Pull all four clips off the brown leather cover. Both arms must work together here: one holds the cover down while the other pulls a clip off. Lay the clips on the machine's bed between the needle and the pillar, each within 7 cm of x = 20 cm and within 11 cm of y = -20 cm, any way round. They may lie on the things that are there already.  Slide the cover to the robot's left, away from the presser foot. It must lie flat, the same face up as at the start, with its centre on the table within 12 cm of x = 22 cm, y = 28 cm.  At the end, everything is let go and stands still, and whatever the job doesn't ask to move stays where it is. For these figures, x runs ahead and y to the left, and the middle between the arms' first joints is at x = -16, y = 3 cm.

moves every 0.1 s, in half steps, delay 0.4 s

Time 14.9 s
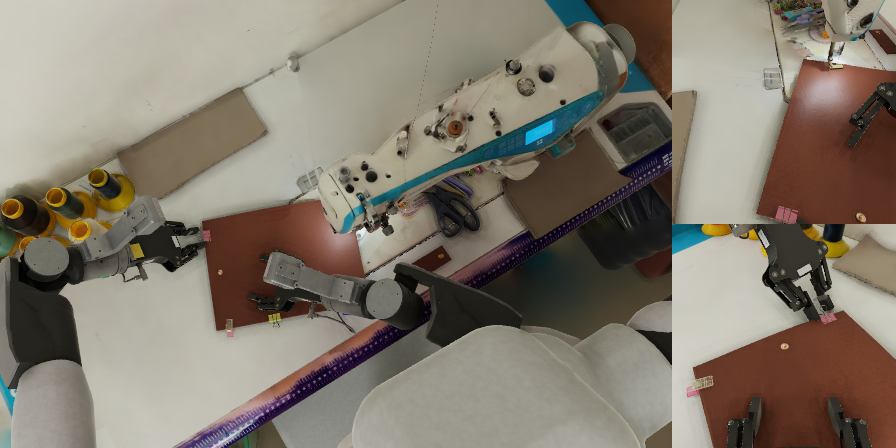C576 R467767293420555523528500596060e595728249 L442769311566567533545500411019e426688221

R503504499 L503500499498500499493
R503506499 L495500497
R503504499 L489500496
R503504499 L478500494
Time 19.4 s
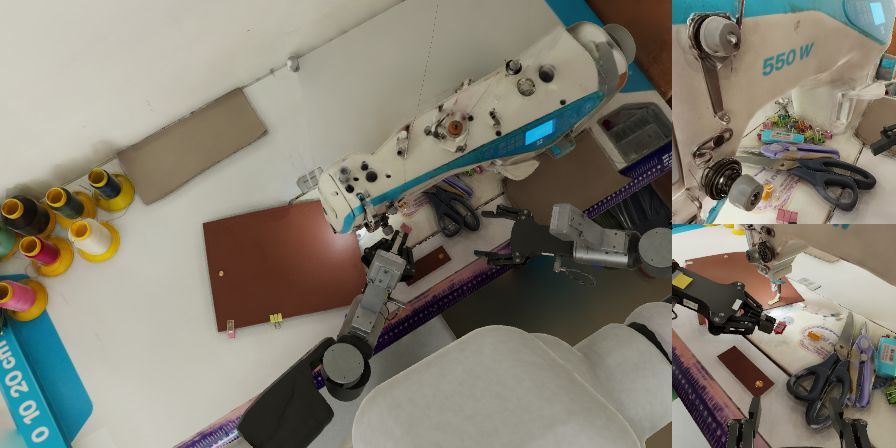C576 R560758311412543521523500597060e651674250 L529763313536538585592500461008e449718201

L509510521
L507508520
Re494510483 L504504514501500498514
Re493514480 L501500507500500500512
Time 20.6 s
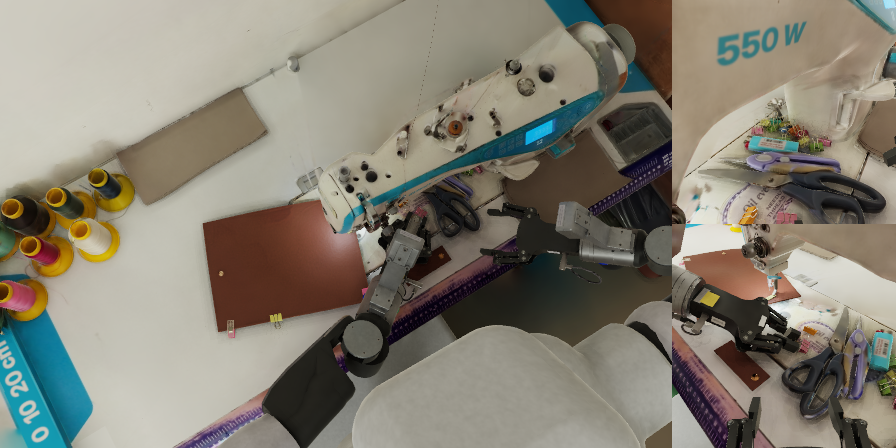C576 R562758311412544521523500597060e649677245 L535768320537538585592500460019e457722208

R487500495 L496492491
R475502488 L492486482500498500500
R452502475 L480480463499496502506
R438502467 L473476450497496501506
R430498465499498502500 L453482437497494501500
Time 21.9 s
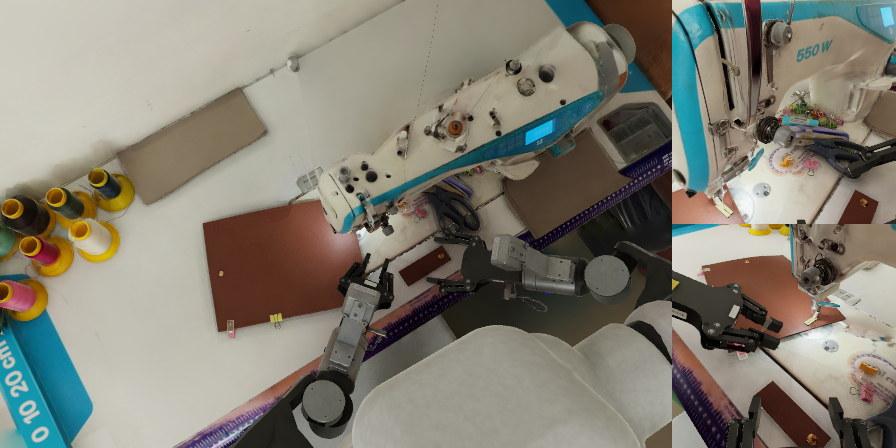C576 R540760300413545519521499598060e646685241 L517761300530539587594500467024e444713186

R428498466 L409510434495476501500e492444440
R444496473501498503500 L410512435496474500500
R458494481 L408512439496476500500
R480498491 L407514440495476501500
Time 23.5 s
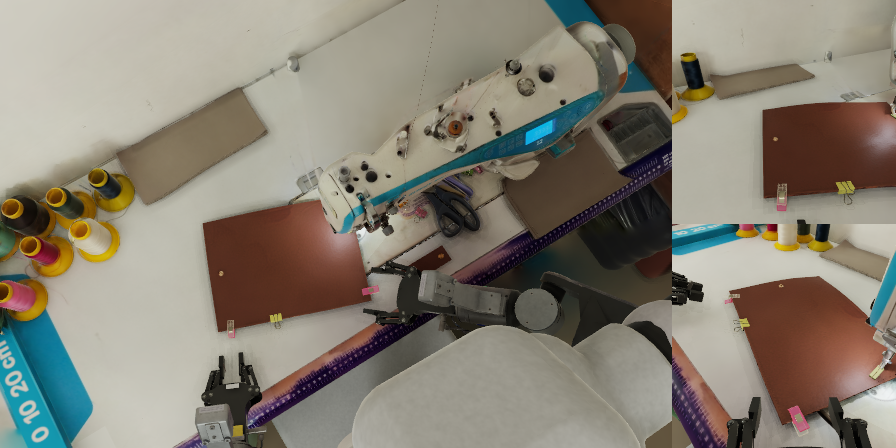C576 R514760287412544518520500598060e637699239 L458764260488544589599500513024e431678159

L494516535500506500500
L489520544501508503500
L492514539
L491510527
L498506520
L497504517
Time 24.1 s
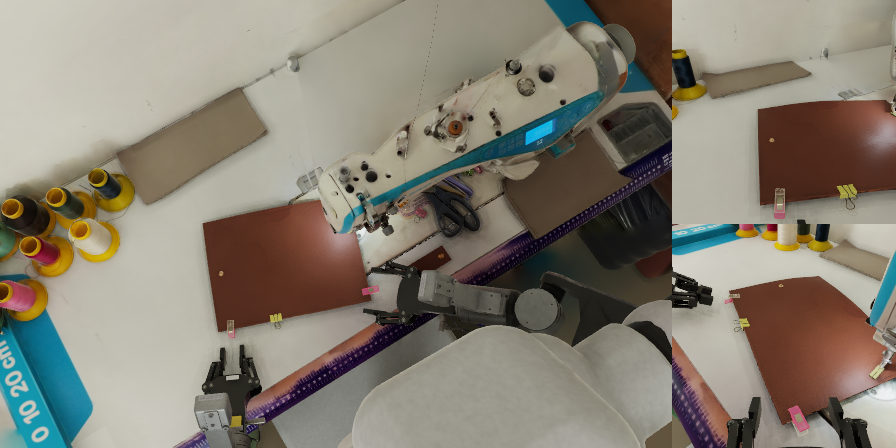C576 R514760287412544518520500598060e637699239 L458766265492544589600499510024e432681160

L499502513500500500491
L499502511500500500491
L499502506500500500479
L498502503500500500484
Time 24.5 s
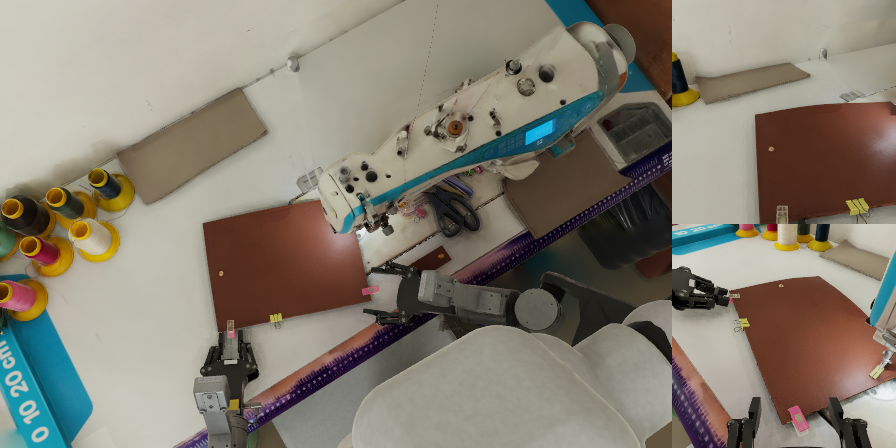C576 R514760287412544518520500598060e637699239 L457768270492544590600500508024e433685162

L499502502498500499492
L499502502498500499492
L500502500499500502492
R487500495 L494500494
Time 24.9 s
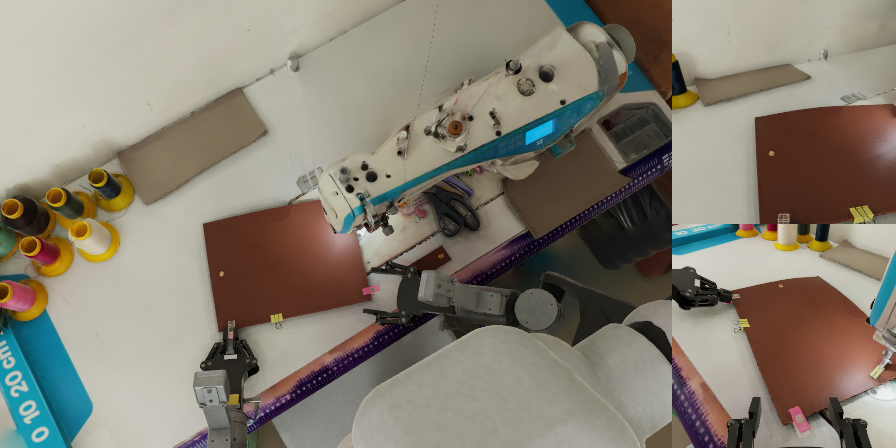C576 R514760287412544518520500598060e637699239 L457768272492543590600500508009e433686162

R474500490 L492500491
R444500482500498500500 L481500480500498500492
R417502476499496502500 L473500471500496500492
R395496479499492502500 L463504460498496499492
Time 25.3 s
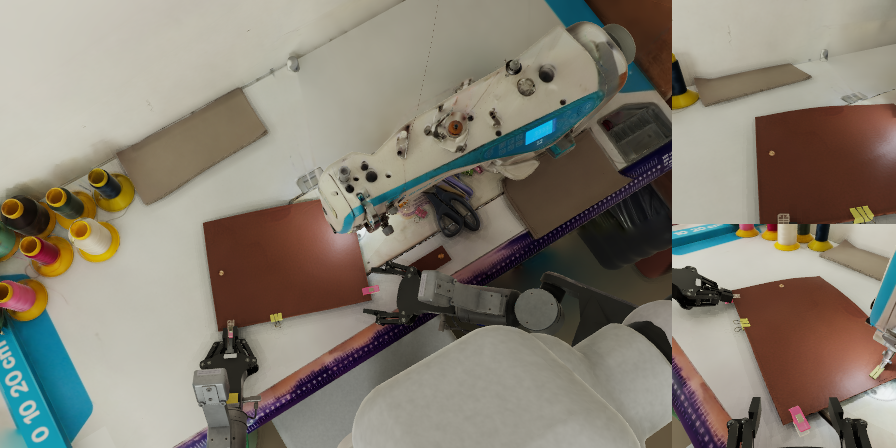C576 R513760287412544518520500598060e636700239 L457768272492544590600500508009e433685162

R385498483499490497500 L458504457498496499492
R379492491501488498500 L452504454499494502492
R378492492501486498500 L453502453
R379492498501486498500 L454504451497496501492
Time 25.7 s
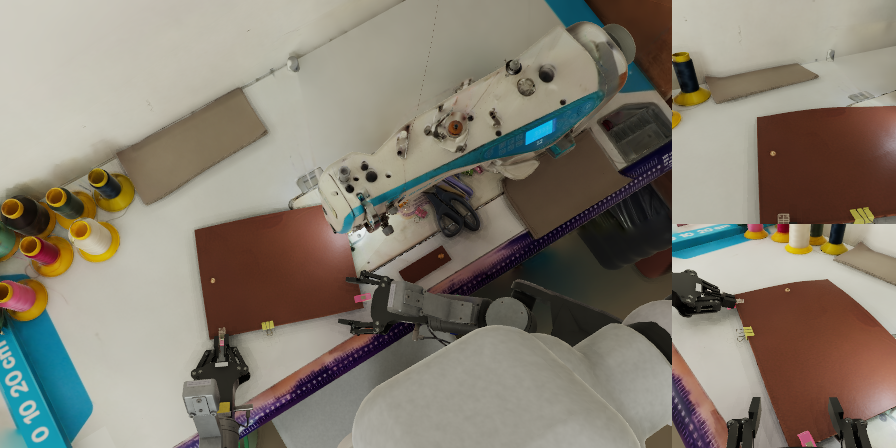C576 R501762282412545516517500598060e629708239 L452768268491543590599500510009e432682161

R379492498501488498500 L454504451497494501492
R379494498502488497500 L456502452
R380494496502486497500 L456502452497496501492
R379492498502486497500 L458502457
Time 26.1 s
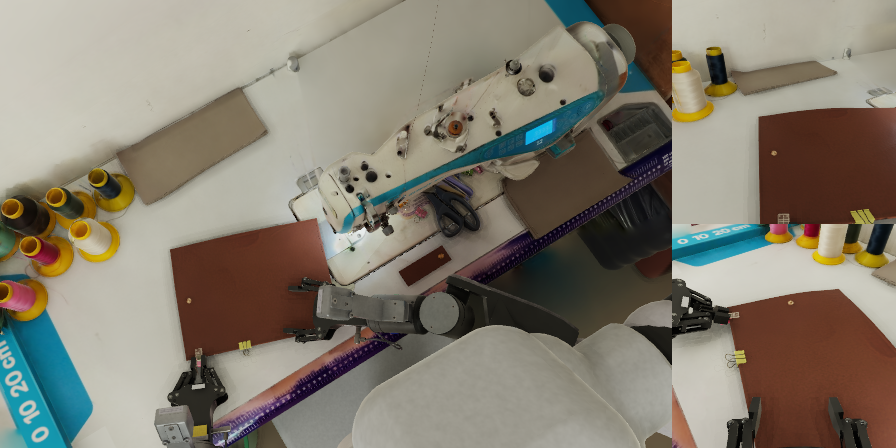C576 R478763279413548507509501600060e610722245 L443768259488543589599500514009e430675160

R381494499500486496500 L464504461500496500492
R389496506501490494500 L474504473
R396498512501496489500e394484561 L485504482
R426496509501498489500e423482558 L492500491
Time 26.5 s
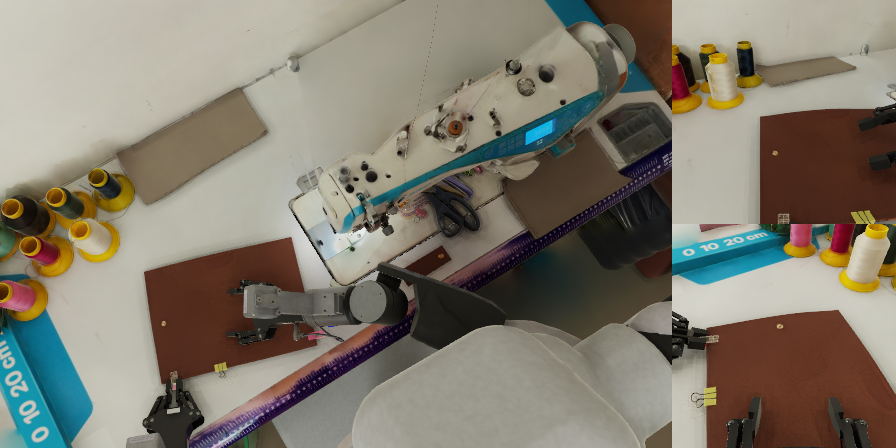C576 R454763278414551499499500600060e588729253 L434768250485544589599500517009e428669160

R454494513505498491500 L497500494
R479498509
R492498502
hold
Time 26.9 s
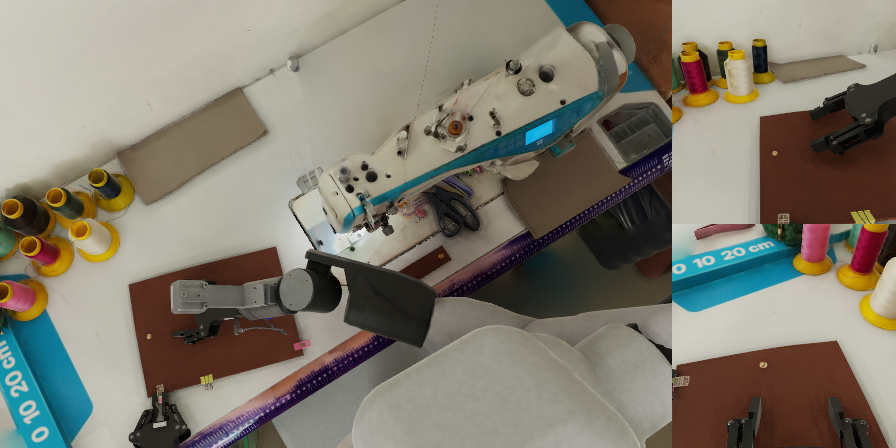C576 R433763278418557494494502600060e567728263 L429768246483543589598500519009e428667160

hold
hold
R502510501
R502520501
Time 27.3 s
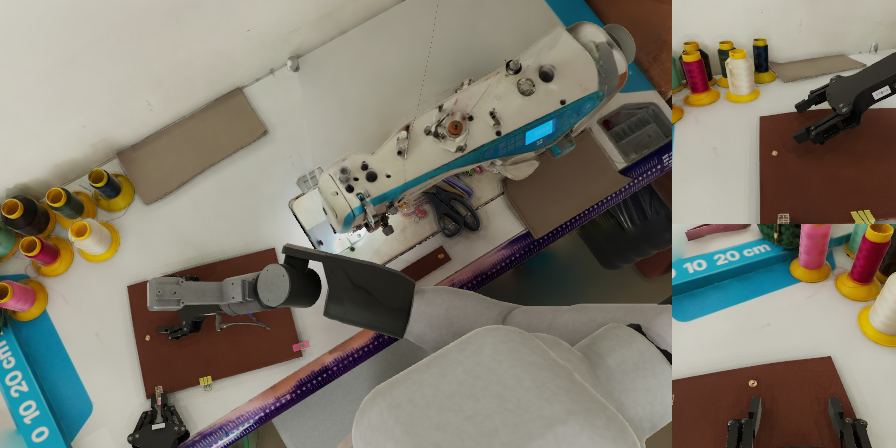C576 R429763279419559495494500600060e561727266 L429768245483543588598500519009e428667160

R502524501
R503524499e508498526
R501520498e507498532
R503518506
R503514506
R506512506
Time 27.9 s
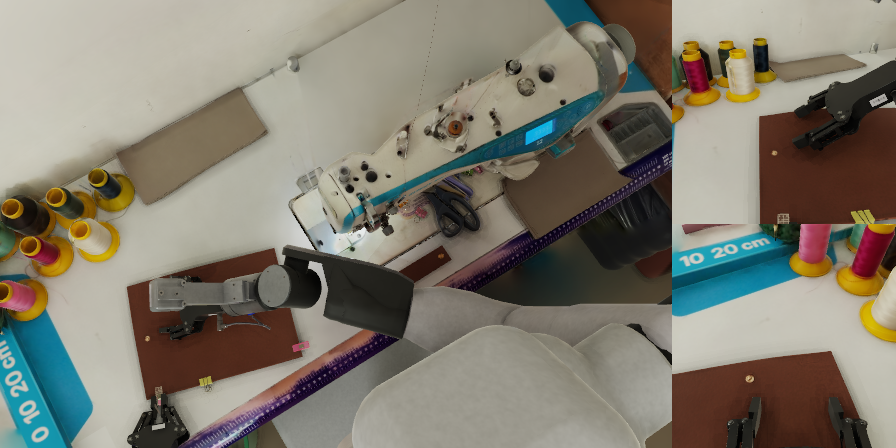C576 R429766279419559495494501600060e561727267 L429768245483544588598500519009e428667160

R507512504 L501502498
R507512504 L502502497
R507512504e508498523 L504500489
R507512504e507496527 L505500482
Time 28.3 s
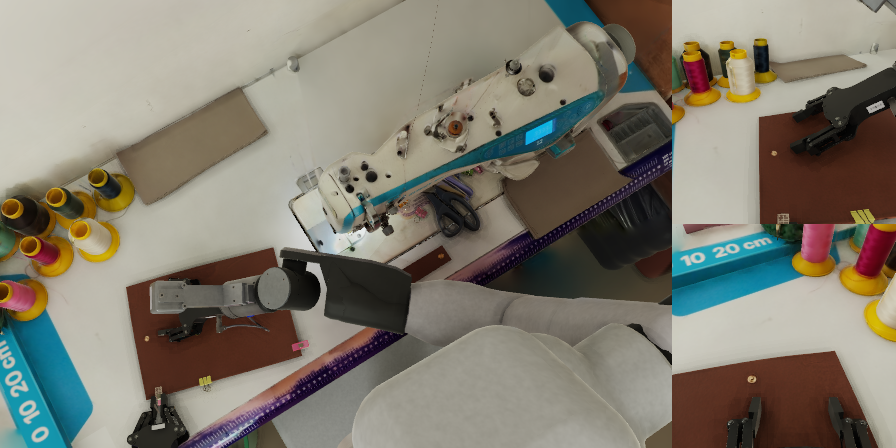C576 R428767279419558494493500600060e562726271 L429768245483543588598500519009e428667160

R509512505 L506502473
R508512507 L509502468
R508512507 L507500472
R508512507e506496522 L505496475
R508492507e507494527 L503488483
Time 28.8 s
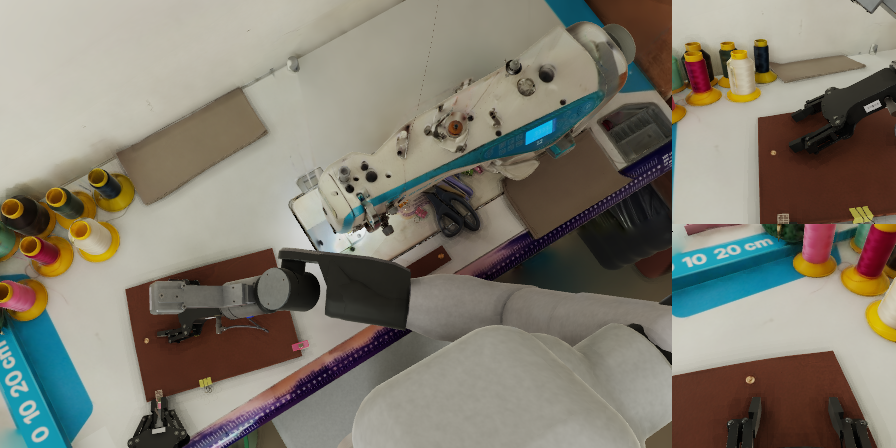C576 R428767278419558494493501600060e562725273 L430768243483543589598500519009e428666160

R508474507 L502480488
R502476504 L502484497
R494482499 L501496498
R496492500
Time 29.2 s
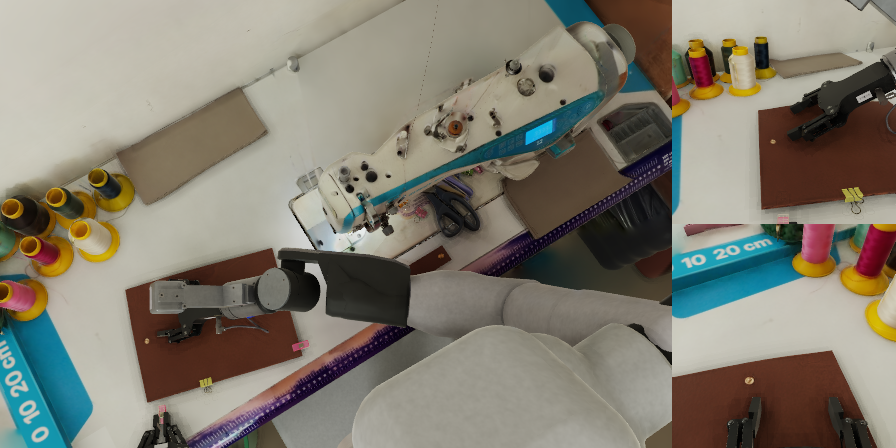C576 R428767279419558494494501600060e562725275 L431767238483544588598500519009e427664160

R497492498
R497492498
R497492498
R497492498
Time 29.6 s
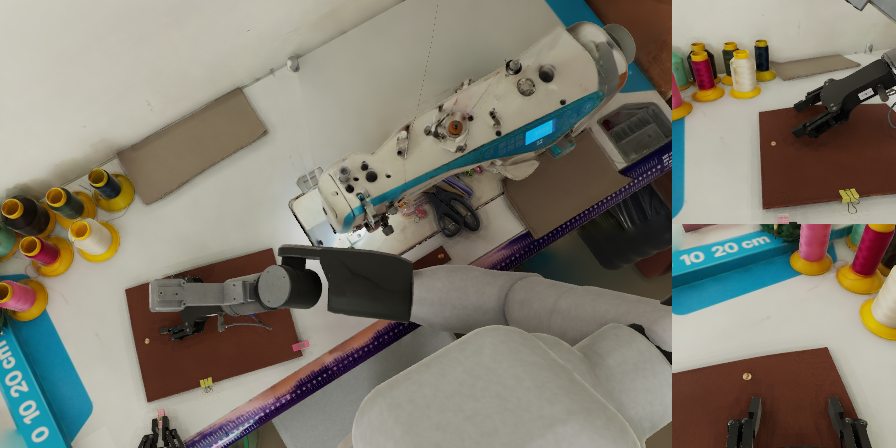C576 R429765279420560495494500600060e563725277 L431765237483544588598500519009e427662160

R498494499
R497496501
hold
hold
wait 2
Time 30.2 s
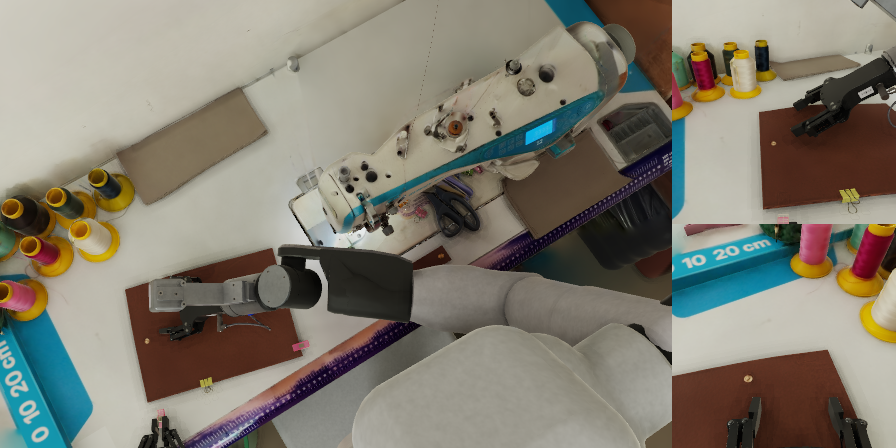C576 R429764279420559495494500600060e563725277 L431765237483544588598500519009e427662160

R509494496501500503500 L502490501
R518486492501502503500 L502480501500504500492
R555492497501506503500 L508472507500506500492
R584498502500508504500 L513472510500508500492
R615508508500512504500 L540482530500512500492
R631506508501514507500 L561494546500516500492
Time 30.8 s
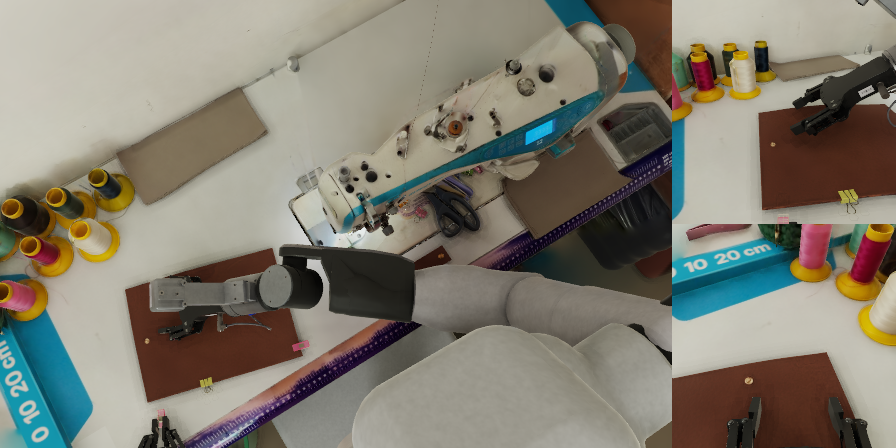C576 R430763279419558495494500600060e565725277 L431764237484544589598500518009e427661161

R638508505499512506500 L583494568503518499492
R638510505500512504500 L598494579504522500492
R638508507500514504500 L606490585505524499492
R639508503499512506500 L606492585504524498492
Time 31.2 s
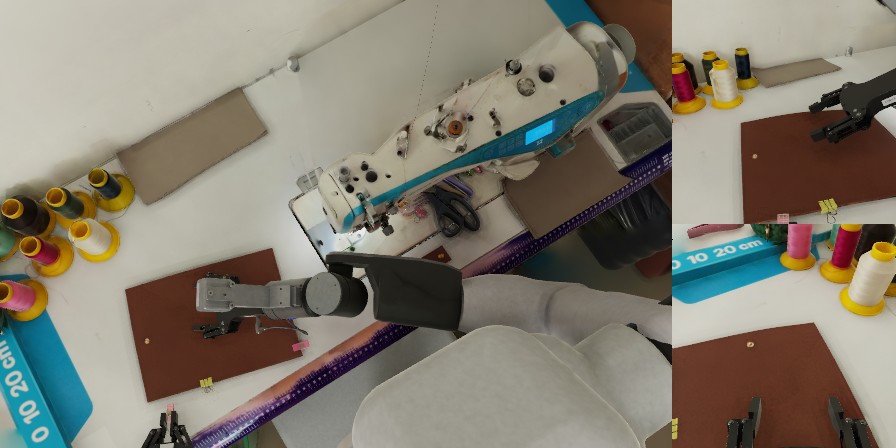C576 R444761280416555500500499600060e580728274 L436760239489544589599500512009e426657162

R639508506500512504500 L605490587505522499492
R641510507498512503500 L605488587505522499492
R638508512498512503500 L605488587504524500492
R639510519500510500500e595398487 L605488587504524500492e540594502
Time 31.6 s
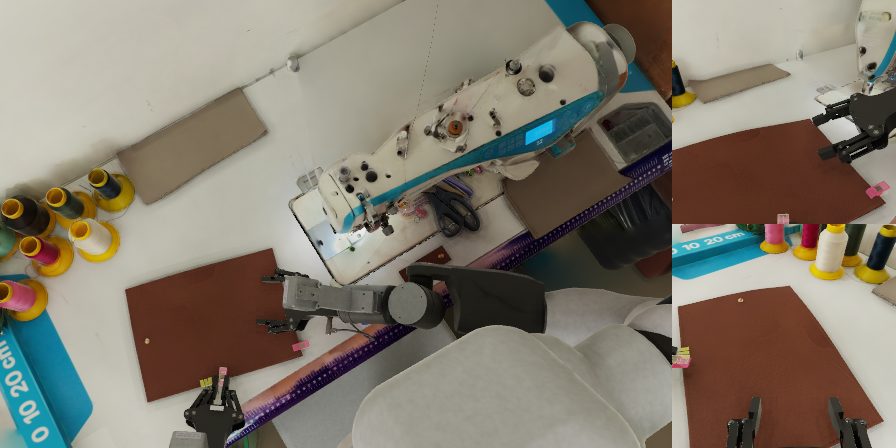C576 R470760283413549509510499600060e608724268 L455760253504544590600500495009e427665160

R635508526e581392503 L604490589505522499492e550602510
R633508530 L601492585505520496492
R630506539500500496500 L595496584504516498492
R628506543 L588498584505510499492
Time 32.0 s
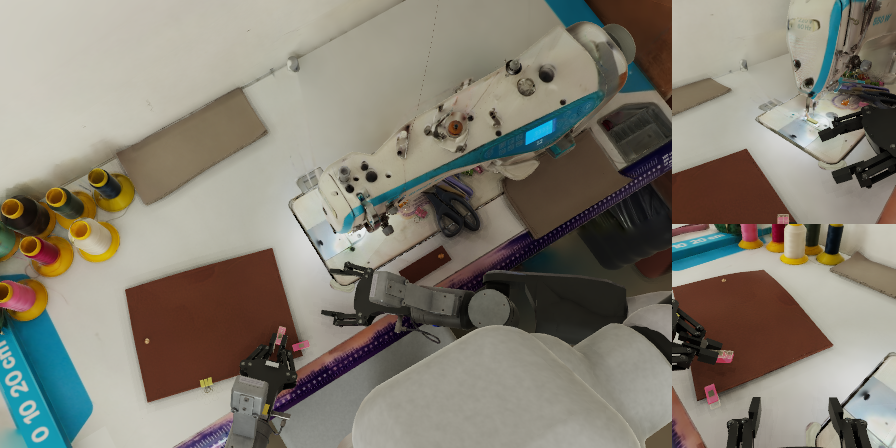C576 R500759287411543518520500598060e634704266 L481760271523543587597500474009e432682162

R628508543 L587502582505504499492e569592549
R626508542499498493500e498388577 L586506579e579586552
R613510532499498493500e498420536 L583508577503498495492
R600512522497498494500 L580508578
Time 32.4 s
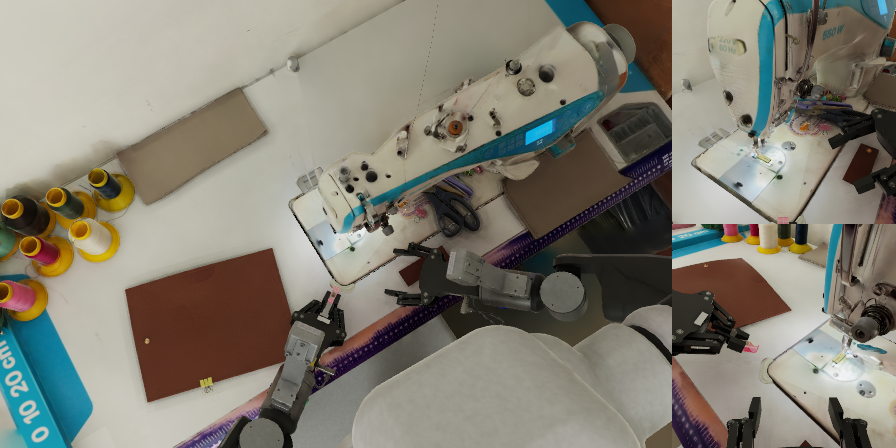C576 R526758296411541521523501597060e647682272 L502760287535541584592500461009e442702167

R573512514496500495500 L563510563
R549508514e518502441 L547508550503500499492
R522502506e514512443 L526510535e535520527
R507498511 L515508527e529514519
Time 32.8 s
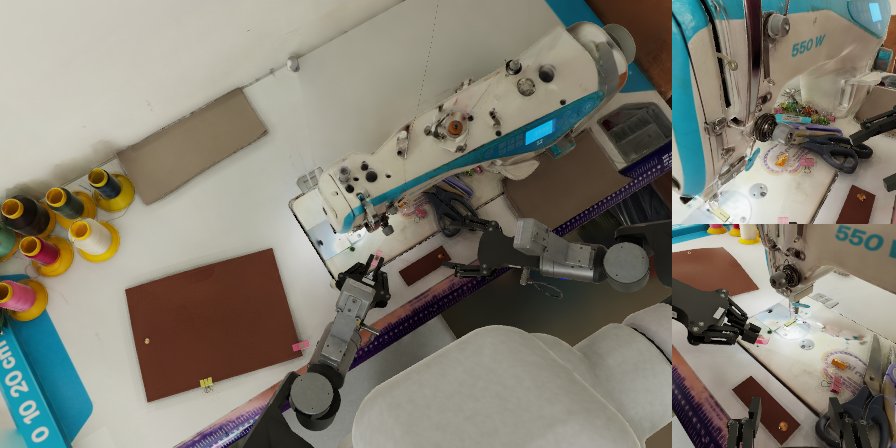C576 R548757306412542521523499597060e648663282 L519762303537539584592500460009e456718178

R500498504 L508512523
Re507518460 L506514522
Re507524447 L506510522
R499498506 L507508520
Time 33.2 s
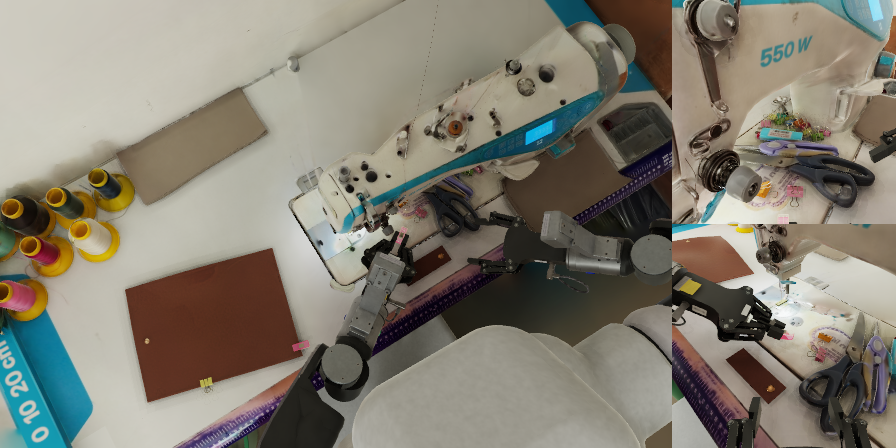C576 R556758308412544520523501597060e651662273 L528764312537538585592500460009e464724187

L505504512502500501514
R499502495e502524453 L500502504500500500511
R500502496e504524449 L497502501500500500508
R499496506
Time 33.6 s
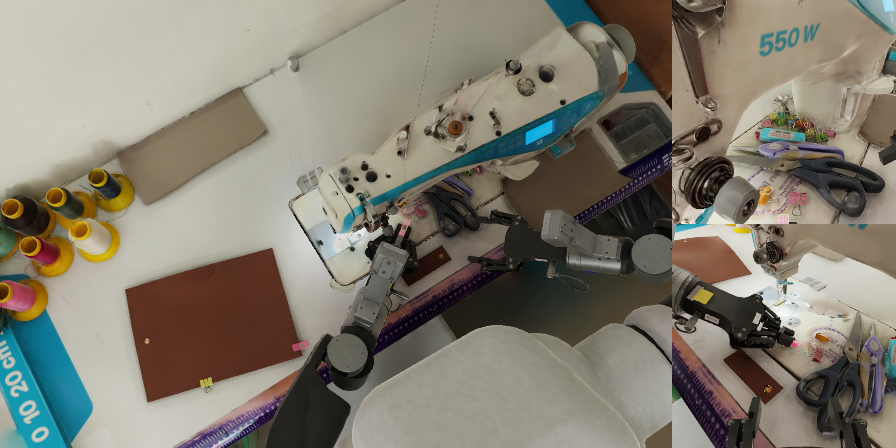C576 R557758308413544521524500597060e652664267 L530767316537538585592500460009e467726190

L496500502
hold
hold
hold
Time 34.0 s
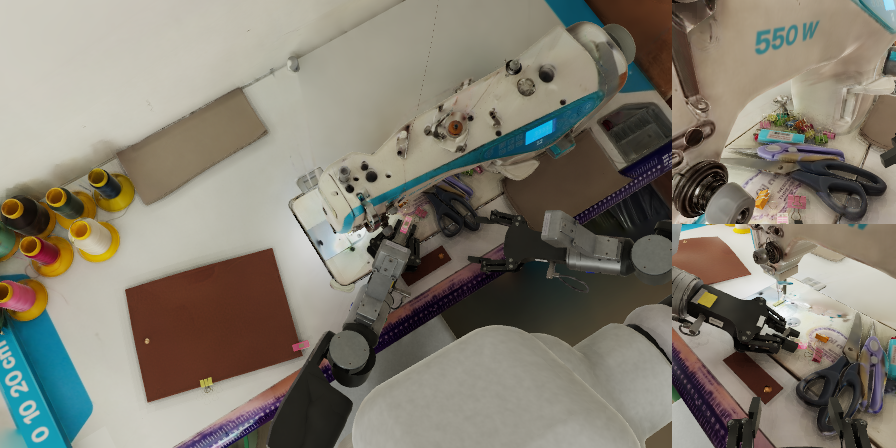C576 R557758308413544521524500597060e652666263 L530767316537537585592500460018e468726191

hold
hold
hold
hold
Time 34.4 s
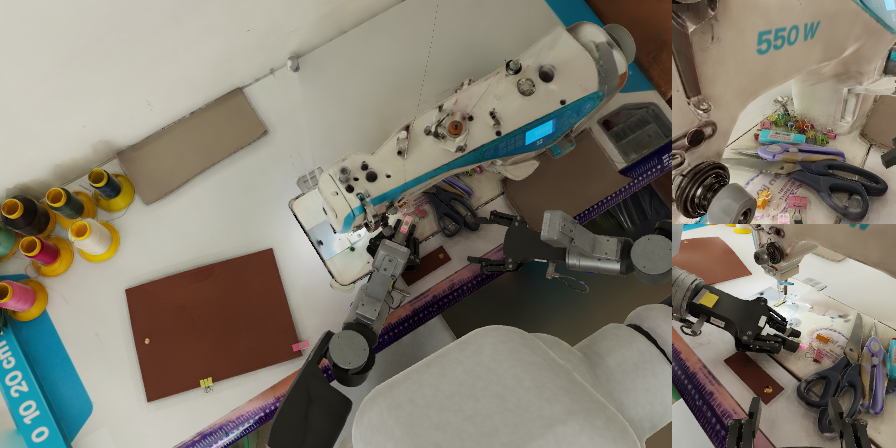C576 R556758308412544521523500597060e652667262 L530767317537537585592500460018e468726191

L496494491
L492486482500498500500
R489500491500496500464e499518474 L483478465498496499540
R478500485501494498464e497524468 L478472453497494501540
R451498472500492500477 L458478440497494501528
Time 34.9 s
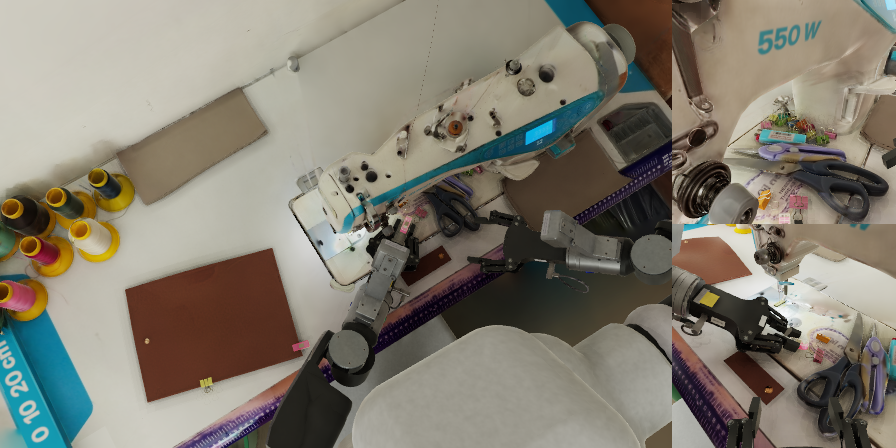C576 R556758308412544521523500597060e652667261 L530767317537537585592500460018e467726190

R428500452500486500494 L446484430498494499510
R409498437501480498500 L428494424497492501500
R399496431499476497500 L427494422497492501500e470448416
R394494431498474499500e482560520 L422496426497490501500e472442420
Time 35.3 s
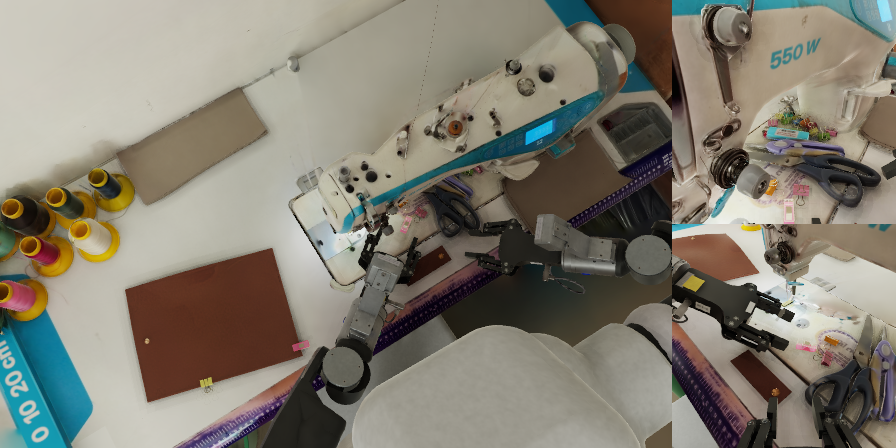C576 R553759305412545518520500598028e652670258 L525763309534538586593500463054e464723183

R393494432500476500500e474574508 L422498428496490500500
R391492436502478501500 L415500435493492501500
R390490435502476501500 L408500443492494502500
R389496441501476498500 L403502452491494504500
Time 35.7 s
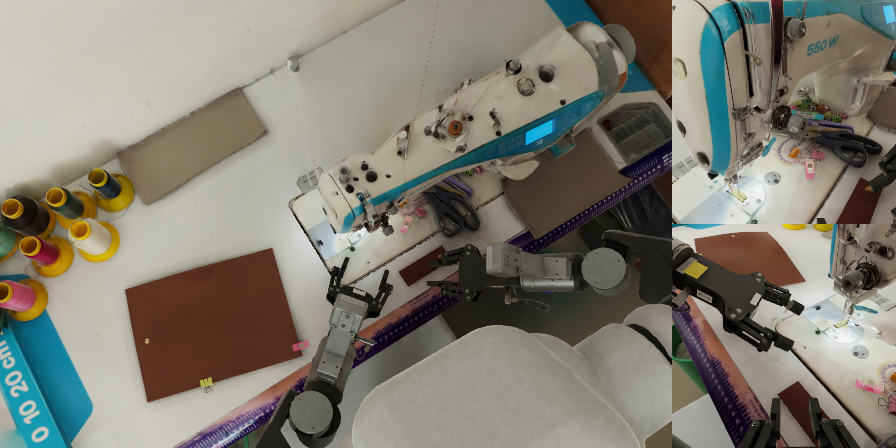C576 R536760292412548504505500600024e650677263 L511761295529539587595500468060e455713168

R384500445501474498500 L402504458489494503500e463432472
R390504458502474497500 L401504464491496504500e469434478
R400508469503476495500e406590520 L400504466491494504500
R428506482504484498500e428560514 L398508465488494505500
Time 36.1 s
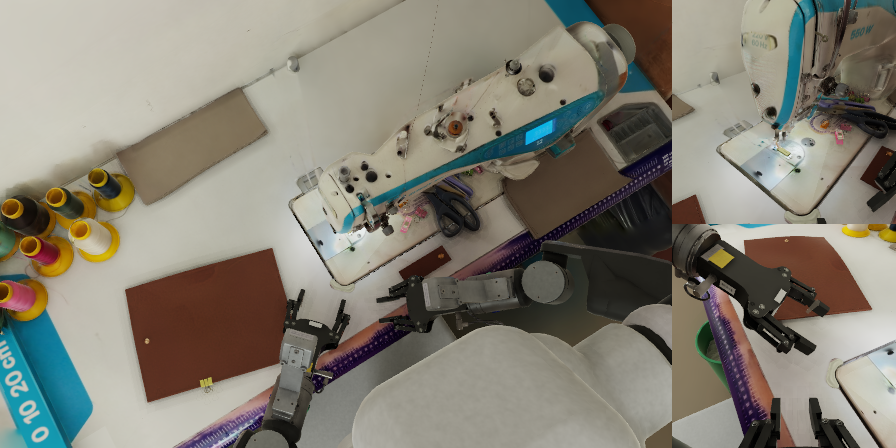C576 R515761277415551489487500599024e642694265 L492760283524543587597499474060e446699158

R450500490500490500500 L398508465489496503500
R480504495 L406510472491496504500
R493502501 L412514477490496506500
R501504498 L441512487494496503500
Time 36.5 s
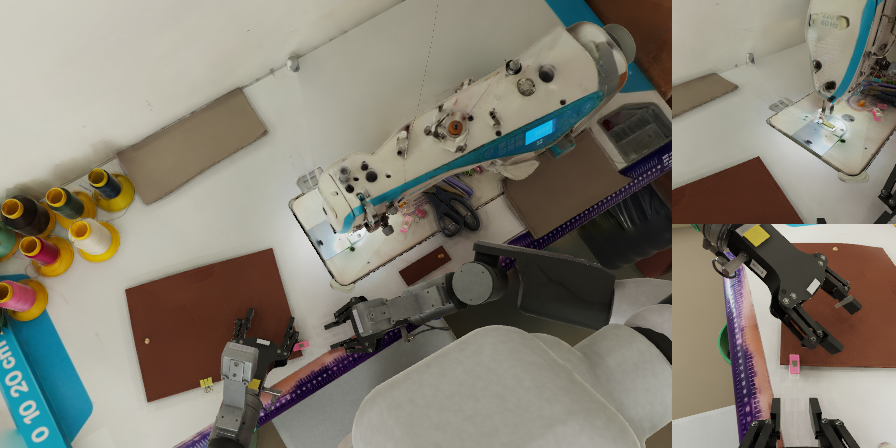C576 R496764268421556475470500595024e627712268 L472761276519549585598499478060e438685155

R500502496 L460508493e499494497
L486504497
L495504497
hold
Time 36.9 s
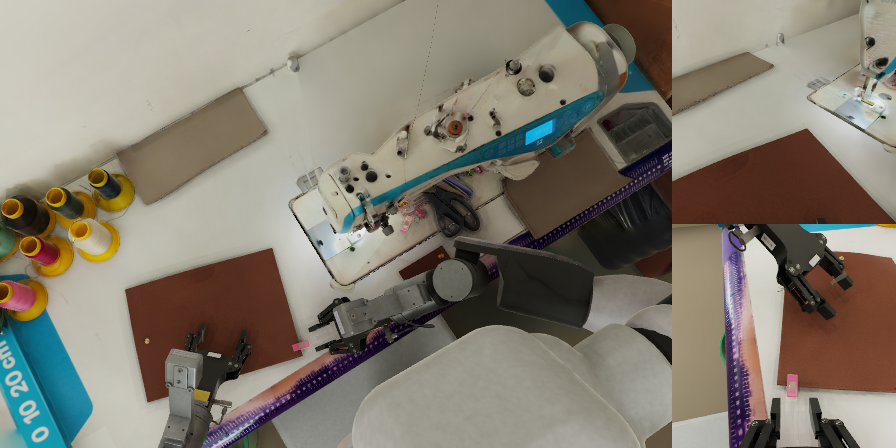C576 R491764268422556472467500594024e622716269 L453763271516555582598500481060e432674156

hold
hold
hold
hold
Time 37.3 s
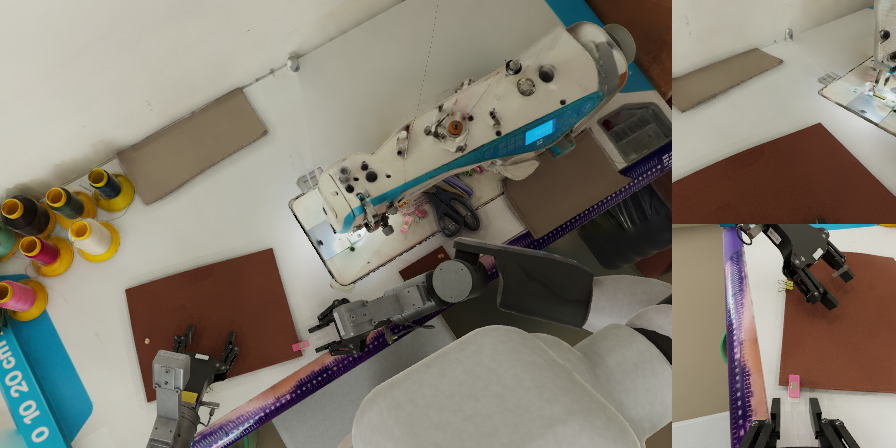C576 R491764267422556472466500594024e621716269 L450764270515556582598500482060e432674156

hold
R494510499 L500510500
R487520495500502500500 L500518500
R482518495 L500520500
R479514493 L500520500
R480508495 L500518500
R481502496 L500514500
R488500498500502500491 L498510499
R491500500500502500491 L498510496
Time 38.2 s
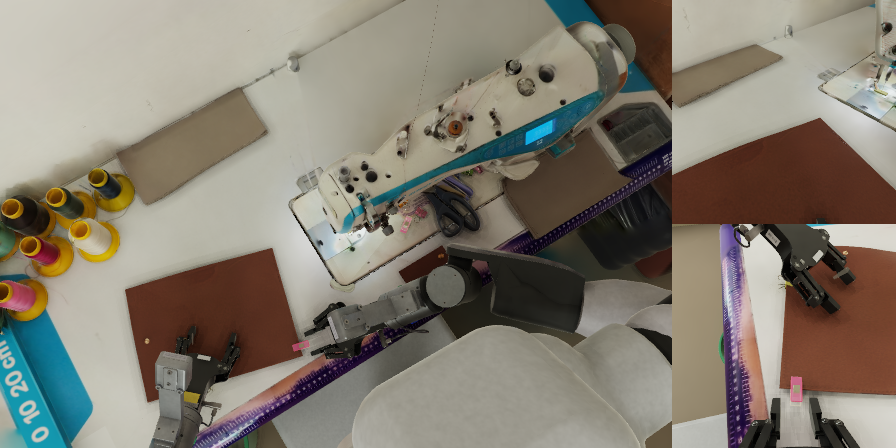C576 R489767266422556473467500594024e619718268 L450767270515555582598500482060e434677155

R497500498500500500479 L499510495
R498500499500500500484 L499510493
R499498497500500500492 L497510494
R500498496500500500492 L497510494
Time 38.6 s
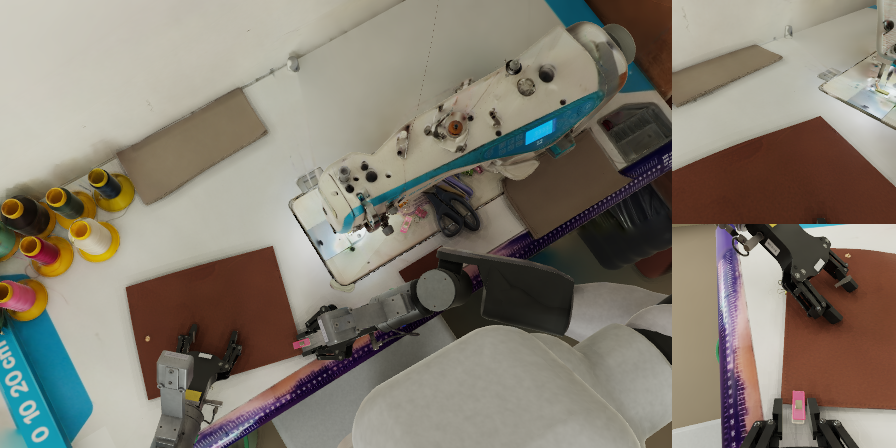C576 R486768265421556473468500595019e616719268 L450768271515554583598500482060e435679155

R502498497500500500492 L497508494
R507498499 L498508492
R513498501 L498510492
R522498506 L497510494
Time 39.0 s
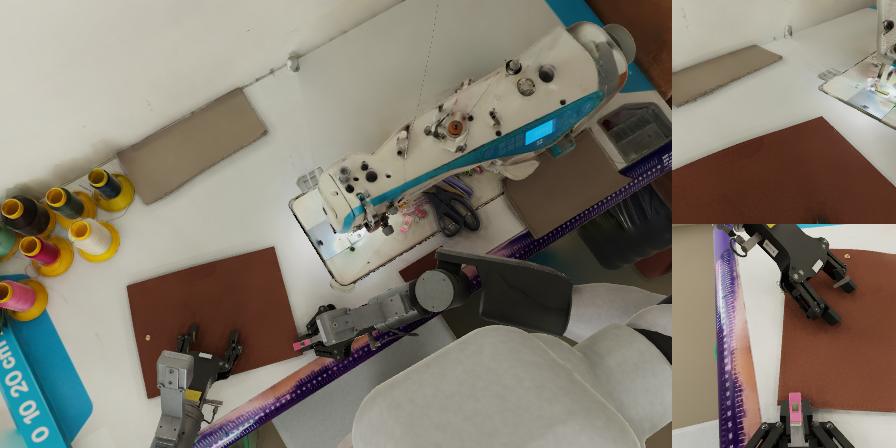C576 R486768266421556474469500595009e616720267 L450768271515554583598500482060e435680155

R529498510 L497510494
R528498511 L497510494
R525498509 L497510494
R517488507 L499492495
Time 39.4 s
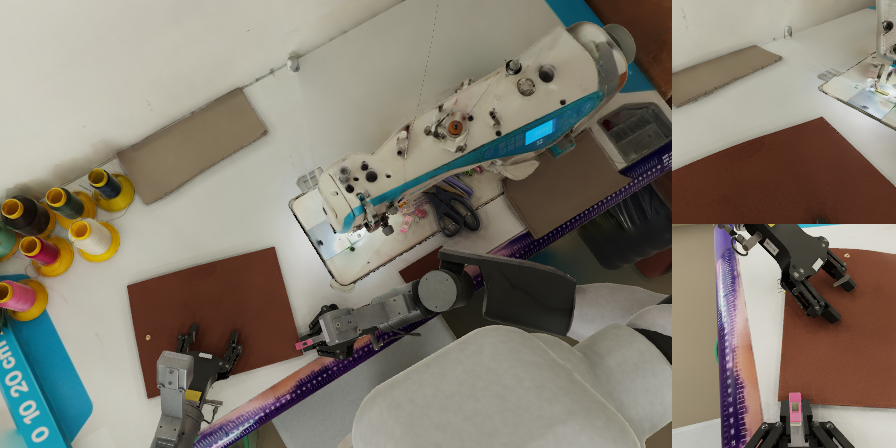C576 R487768266421556474468500595009e618719267 L450768271515554583598500482060e435680155

R512480507 L499474495
R506486506 L501476498
R502496504 L504486505
L502492504
